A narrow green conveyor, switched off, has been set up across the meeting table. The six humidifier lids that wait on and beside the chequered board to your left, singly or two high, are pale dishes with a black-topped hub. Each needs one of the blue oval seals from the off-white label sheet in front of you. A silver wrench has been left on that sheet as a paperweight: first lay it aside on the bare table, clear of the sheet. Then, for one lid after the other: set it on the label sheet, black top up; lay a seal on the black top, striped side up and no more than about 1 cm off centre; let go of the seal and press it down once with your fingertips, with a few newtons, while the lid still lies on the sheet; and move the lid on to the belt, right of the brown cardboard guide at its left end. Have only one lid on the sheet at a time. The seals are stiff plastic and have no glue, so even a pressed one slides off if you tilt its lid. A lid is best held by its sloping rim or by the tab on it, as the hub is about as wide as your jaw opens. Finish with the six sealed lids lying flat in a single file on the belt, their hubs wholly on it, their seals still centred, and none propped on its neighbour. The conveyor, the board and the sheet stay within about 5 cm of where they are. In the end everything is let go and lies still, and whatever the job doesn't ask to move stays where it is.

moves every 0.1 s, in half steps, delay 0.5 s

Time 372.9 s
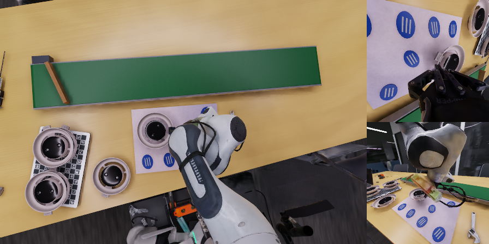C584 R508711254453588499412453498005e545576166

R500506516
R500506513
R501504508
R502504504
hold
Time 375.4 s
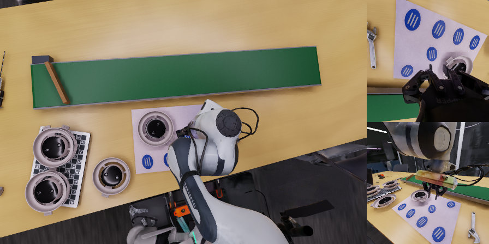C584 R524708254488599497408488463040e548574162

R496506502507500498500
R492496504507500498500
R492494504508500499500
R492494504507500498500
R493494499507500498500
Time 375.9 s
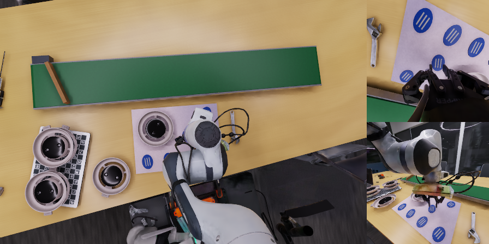C584 R526719251498600500411499455040e545575165

R497496495
R501496493
R502496494
R504494495
R504494498
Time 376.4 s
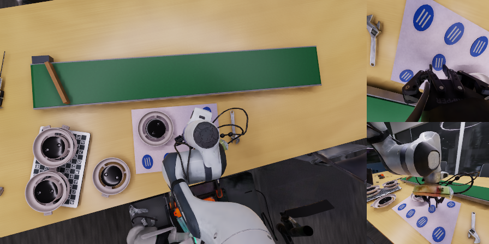C584 R525719252499600502411500454040e544576166

hold
hold
hold
hold
hold
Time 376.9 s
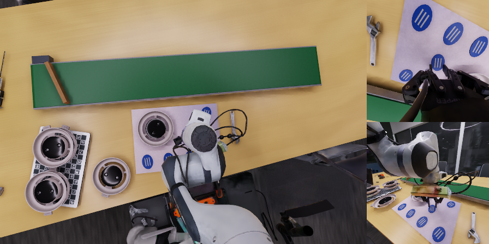C584 R525719252500600504411501455040e545575165

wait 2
R497508497497502500522
R495512496494504501522
R494514495494504501520
R495518493494504501511
R498520490493502499500
R498518493494502501500
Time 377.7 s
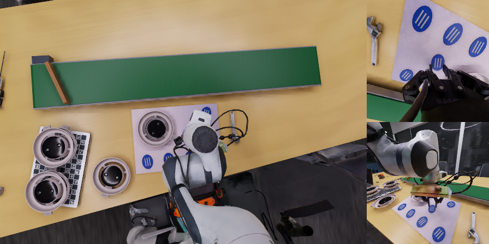C584 R525718251499600504411501455042e545575165

R498520493493502499500
R499522492493502499500
R498520493494502501500
R499520492493502499500
R499520492493502499500
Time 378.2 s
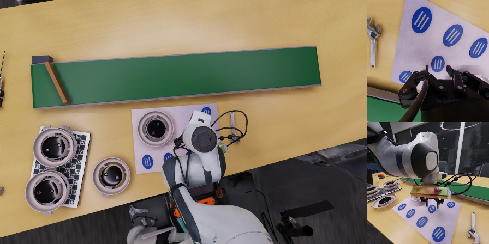C584 R525720250500600503411501455062e545576165

R498518493494502501500
R498520493493502499500
R500524490493502499500
R500526490493502499500
R503530487490502500500
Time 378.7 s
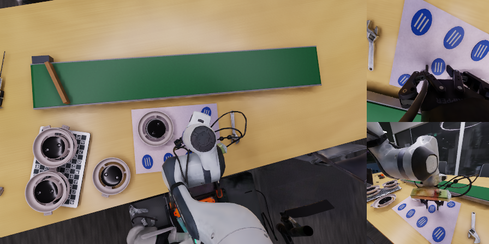C584 R526722249501600501411501455062e544576167

R504534483488502498500
R500500500500500500500
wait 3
R500502500500500500460
R500502500500500500460
R502502501500500500460
R509506502498502499460
R512508502498502499460
R509508502498502499460
R509486502498500499460
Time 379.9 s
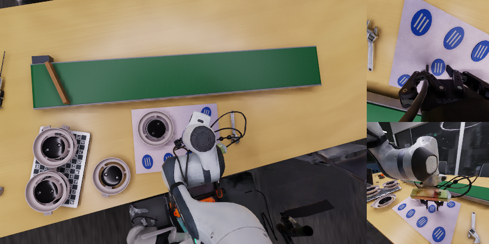C584 R525722249501600501411501454050e544576167

R509464502
R500430503498506499490
R485398503499514502490
R434394511497522503490
R391404516499526504490
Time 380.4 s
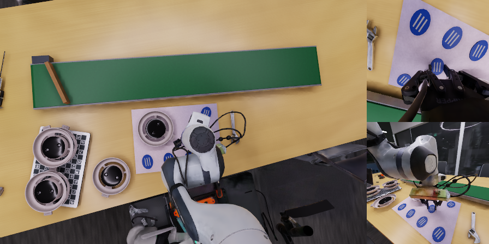C584 R525722249501600501411501455044e544575165

R357434519497528503490
R343464521496528502490
R351488520496526502490
R364504523494524501490
R390518521493520502490
